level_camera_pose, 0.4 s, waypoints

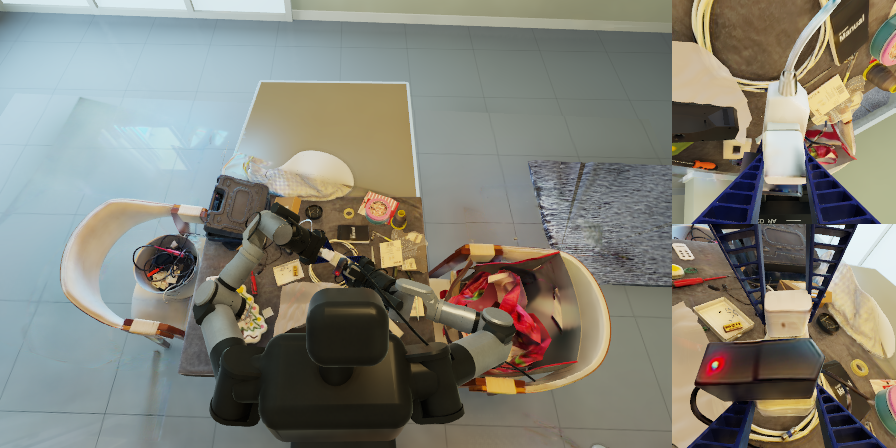R 17 1233 500, -66 45 60, 49 -35 80, 52. L -37 1195 518, 55 83 4, 46 -35 82, 36. Camera 1401, -1 88 47, 100 1 0
R504808375434545560549465580052 L491799380555583504546465582036

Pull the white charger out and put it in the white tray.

R504808375434545560549465580010 L490797379555583504546465582000
